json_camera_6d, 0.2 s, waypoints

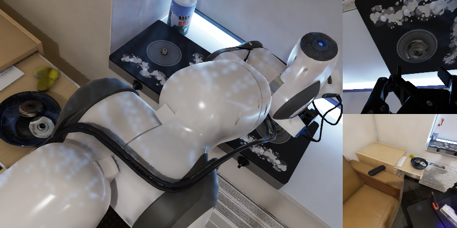R 322 -5 935, 14 35 93, -64 -68 35, 79. Camera 885, 18 -55 -82
{"arm": {"position": [0.322, -0.005, 0.935], "rotation": [-0.754, 0.643, -0.132, -0.642, -0.681, 0.350], "gripper": 0.079}}

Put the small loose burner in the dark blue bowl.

{"arm": {"position": [0.325, -0.009, 0.943], "rotation": [-0.774, 0.618, -0.134, -0.623, -0.707, 0.335], "gripper": 0.079}}
